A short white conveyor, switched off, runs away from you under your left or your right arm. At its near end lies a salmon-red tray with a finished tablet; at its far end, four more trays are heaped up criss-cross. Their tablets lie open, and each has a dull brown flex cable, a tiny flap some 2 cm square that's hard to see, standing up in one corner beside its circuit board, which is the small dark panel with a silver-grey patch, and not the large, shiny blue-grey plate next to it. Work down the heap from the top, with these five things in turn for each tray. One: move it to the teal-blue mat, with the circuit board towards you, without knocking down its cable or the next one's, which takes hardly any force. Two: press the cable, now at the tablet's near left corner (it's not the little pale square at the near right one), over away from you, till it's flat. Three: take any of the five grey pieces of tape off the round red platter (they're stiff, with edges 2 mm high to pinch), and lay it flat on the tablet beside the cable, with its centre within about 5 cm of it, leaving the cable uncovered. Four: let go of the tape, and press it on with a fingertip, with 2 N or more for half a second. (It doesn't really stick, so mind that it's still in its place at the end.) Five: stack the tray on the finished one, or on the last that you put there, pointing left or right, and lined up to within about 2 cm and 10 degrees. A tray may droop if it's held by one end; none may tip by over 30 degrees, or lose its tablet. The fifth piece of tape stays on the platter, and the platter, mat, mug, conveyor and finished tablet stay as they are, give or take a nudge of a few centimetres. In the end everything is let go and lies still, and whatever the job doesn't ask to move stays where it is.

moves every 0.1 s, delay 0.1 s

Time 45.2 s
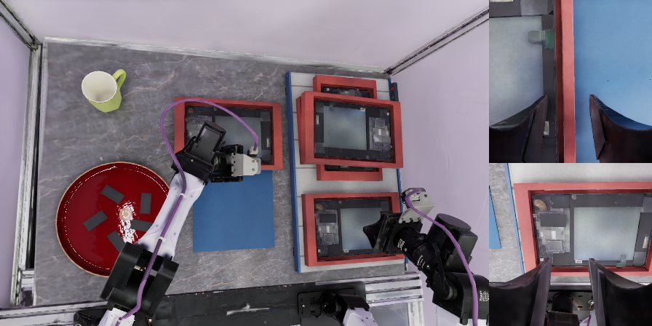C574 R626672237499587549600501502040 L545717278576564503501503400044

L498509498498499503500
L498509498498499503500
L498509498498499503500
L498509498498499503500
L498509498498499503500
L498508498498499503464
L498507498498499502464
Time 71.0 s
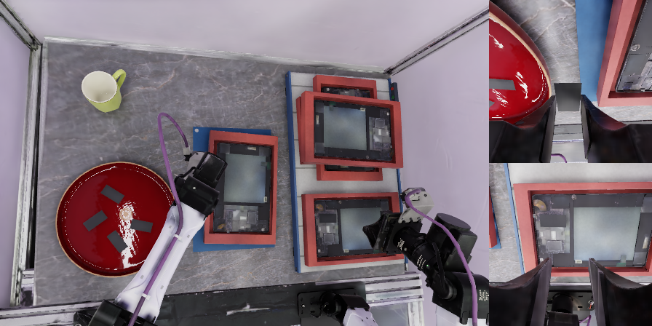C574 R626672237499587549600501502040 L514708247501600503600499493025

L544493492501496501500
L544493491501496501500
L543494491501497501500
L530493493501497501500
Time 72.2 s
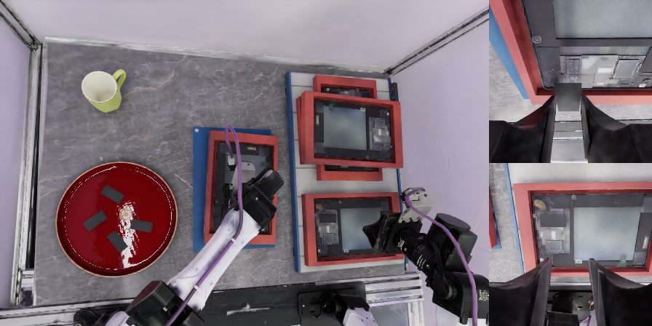C574 R626672237499587549600501502040 L541709242499600502600501496025

L513493495
L511493496
L510493496
L511493496
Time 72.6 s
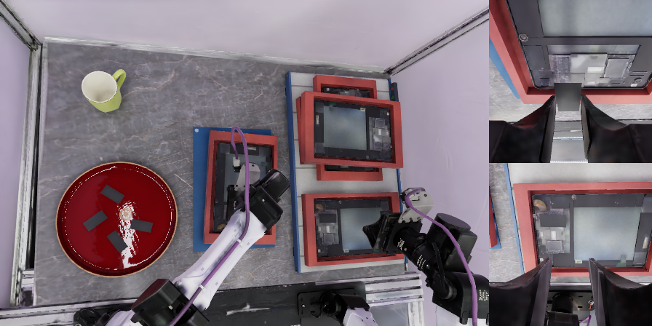C574 R626672237499587549600501502040 L544709241499600502600501496025

L510492497
L508492498
L505492498
L503493498
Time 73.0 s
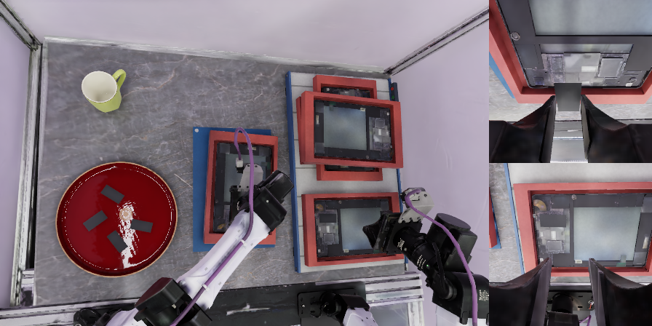C574 R626672237499587549600501502040 L546709240499600502600501497025

L503493498
L504493498
L504493499
L503495499
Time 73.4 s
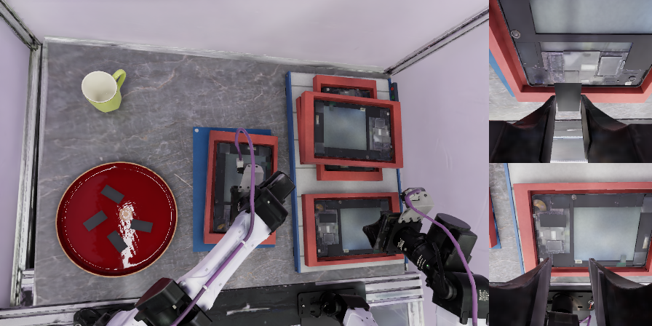C574 R626672237499587549600501502040 L546708240499600502600501497025

hold
L498501500
hold
hold
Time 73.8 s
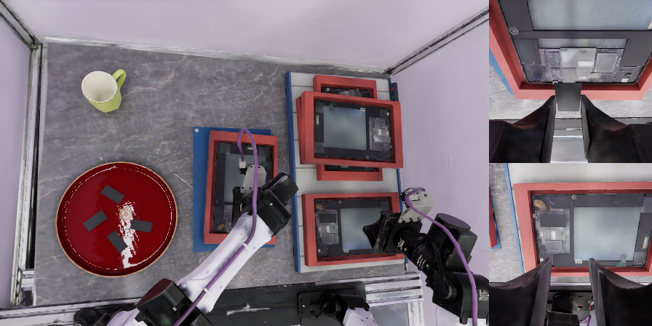C574 R626672237499587549600501502040 L547707240499600503600501497025

hold
R497501500500500500467 L496501500
R495501500500500500467 L493501500
R487503499500500500478 L483500500
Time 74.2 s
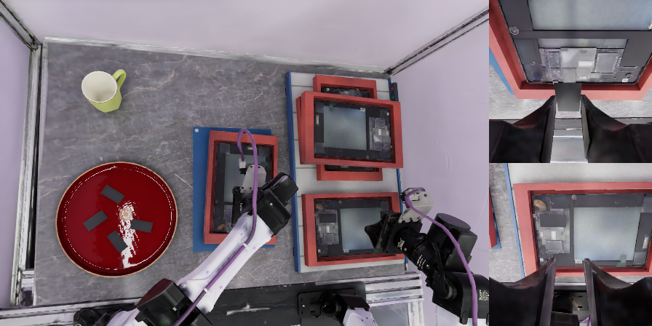C574 R626672237499587549600501502017 L547707240499600503600501497025

R480506498 L474499500
R470509497500501500500 L463494502
R466511496501503500500 L458485507503501496500
R463510496503505499500 L457481509505501495500
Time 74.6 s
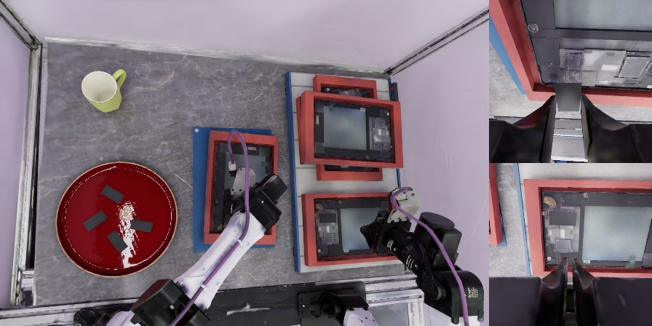C574 R619675236497588547600501505003 L539711238494600498600506498025

R462510497504506500500 L457483508505502495500
R462510498504507500500 L457487506504503496500
R463509499504508500500 L456491505503503496500
R463510500504509500500 L456491506503504496500
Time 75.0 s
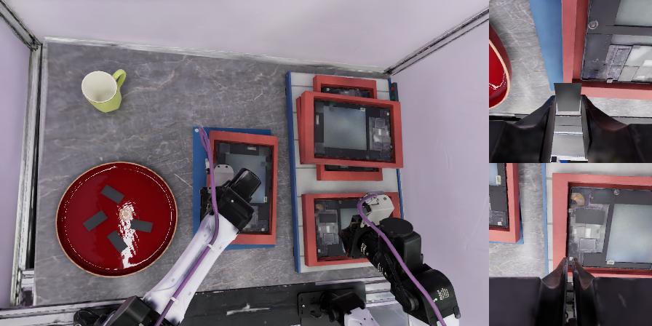C574 R606678234497588547600500507003 L525707239495600500600505499025

R463512500503509500500 L455491505504504496500
R464515501502509499500 L456490505504504496500
R464515501502509499500 L456491503503504497500
R463515501503508499500 L457492503503504497500
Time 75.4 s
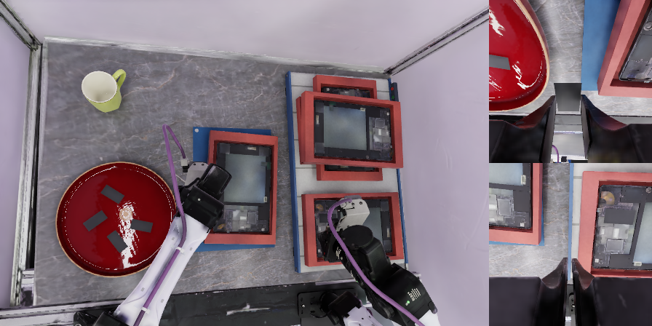C574 R591682232497588548600500505003 L509706240496600500600504500025

R462514501503508499500 L456493502503504497500
R462512501504508500500 L455494501503504497500
R461511502504508500500 L456493502503505497500
R460507503505507501500 L460493502503505497500
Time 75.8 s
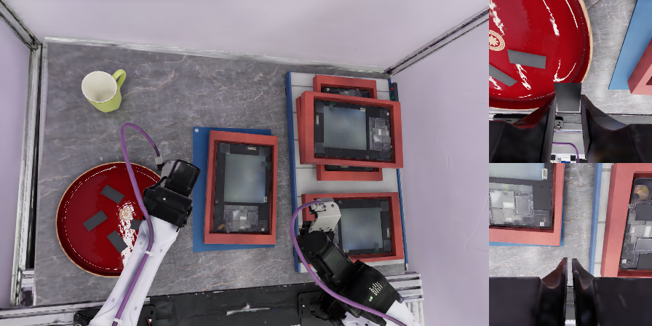C574 R580687230500589546600498504003 L497705240496600500600504501025

R458504505506507502500 L465495501503505497500
R457502505507507502500 L474496499502505497500
R457502505507506502500 L482497499502505497500
R457503504506506502500 L491497499502504497500
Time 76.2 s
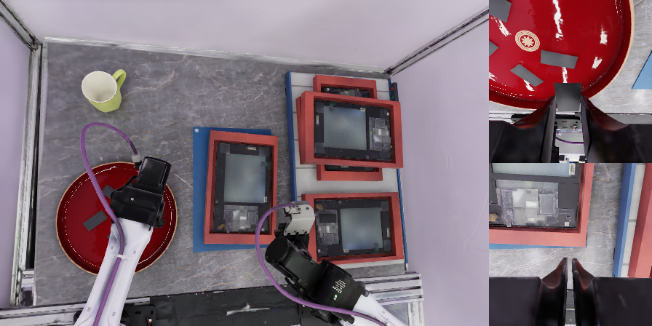C574 R567692229501588547600498501003 L486704241496600500600504500025

R457503504506506501500 L496497498502504497500
R457504503506505501500 L499497498502503497500
R458504502505505501500 L499497498502502497500
R472501502505504501500 L499497498502502497500
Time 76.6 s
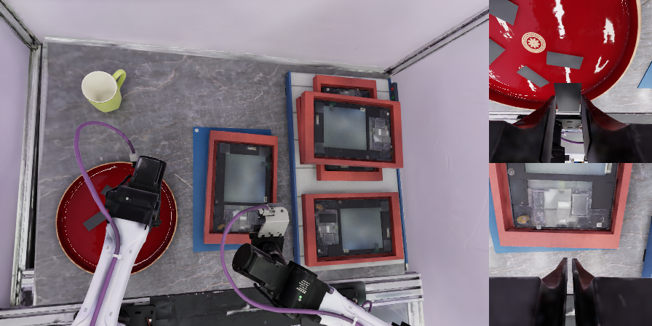C574 R553695228502588548600498500003 L484704241496600500600504498025

R476500503505504501500 L499497498502501497500
R480499503505504500500 L500497499502501498500
R478498503505503500500
R483499502504503499500
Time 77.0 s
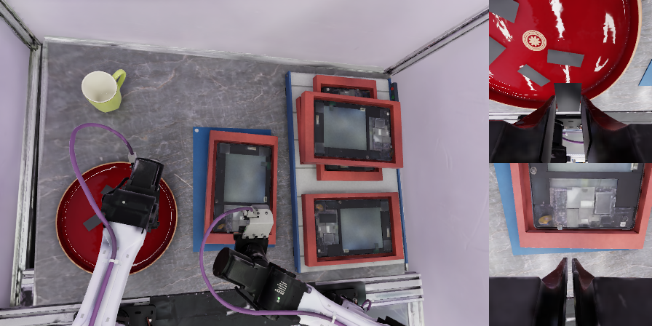C574 R545697228501587549600500498003 L484703240498600502600502497025

R488499501504503498500 L501502500
R491498502504502498500
R492498501504502498500
R493498500503501497500
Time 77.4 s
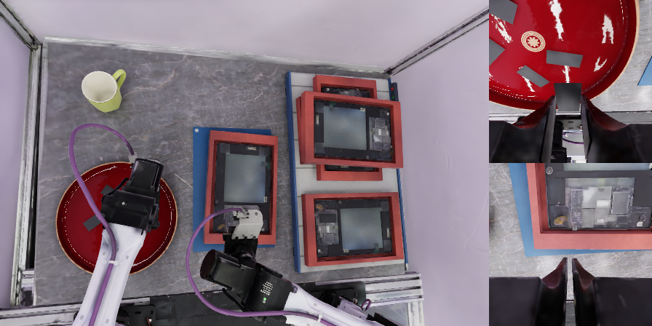C574 R540699227501587549600501496003 L484703240499600502600501496025

R494498501503502497500
R494497501503501497500
R495498501503501497500
R498498500503501497500
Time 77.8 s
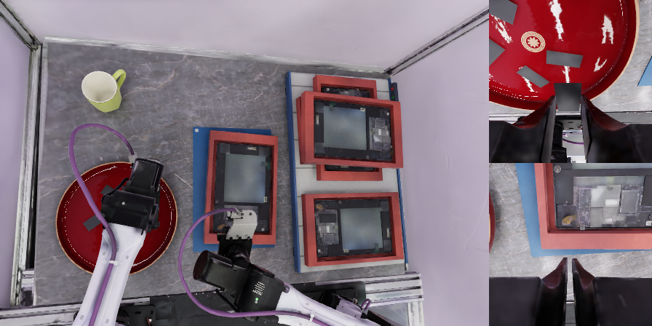C574 R537699227501587549600501496003 L484703241499600502600501496025

R500497501503501497500
R502496501503501497500
R502495502504501497500
R502495502504501498500
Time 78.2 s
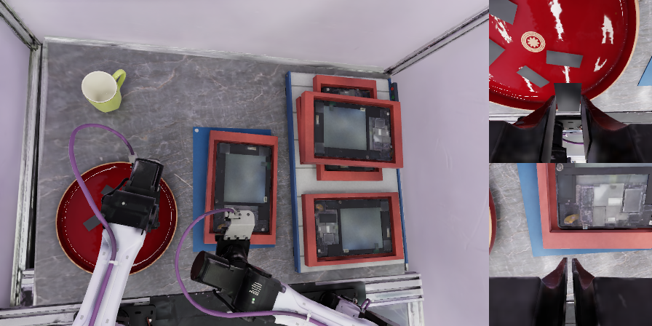C574 R536700227501587549600501496003 L484703241499600502600501496025

R502496502504501497500
R502497501503501498500
R502498501
R502499501
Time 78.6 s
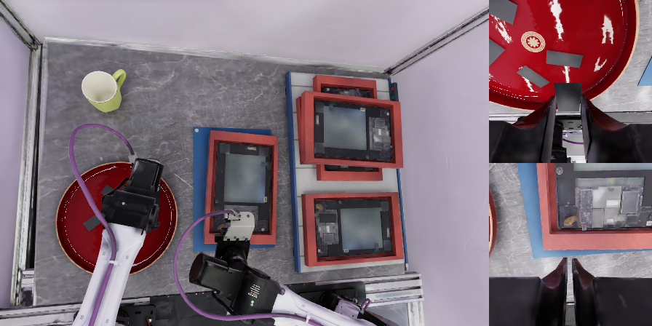C574 R536699227503586552600500495003 L484703241499600502600501496025

hold
hold
hold
hold
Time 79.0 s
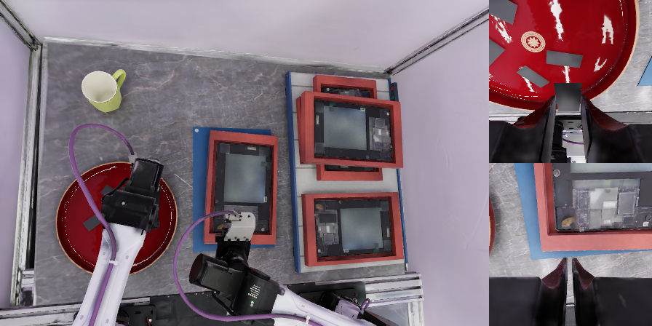C574 R537699228504585552600499495003 L484703241499600502600501496025

hold
R498506500
R497512500499499500500
R496525502
R495538503499498500500
R497545505
